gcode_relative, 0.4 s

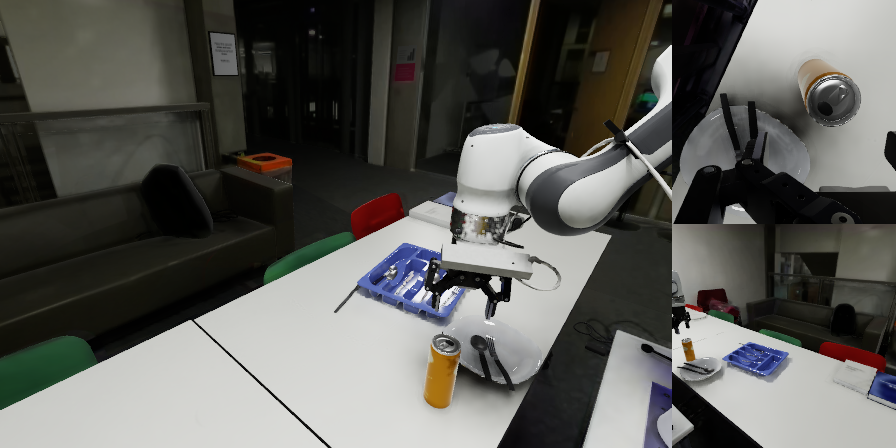R 397 179 215, 0 0 -100, 88 48 0, 86. Camera 201 752 634, 62 -68 -39, -74 -68 1

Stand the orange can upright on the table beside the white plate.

G91 G1 X1.5 Y5.0 Z-0.2
